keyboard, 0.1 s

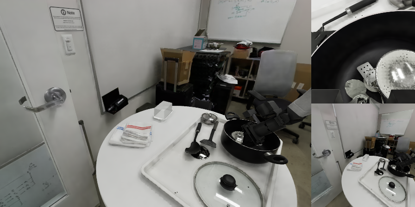R 440 531 573, -53 78 34, 75 24 61, 23. Camera 579, 1 46 89, 100 -1 0

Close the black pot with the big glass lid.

> r12 w1 x1
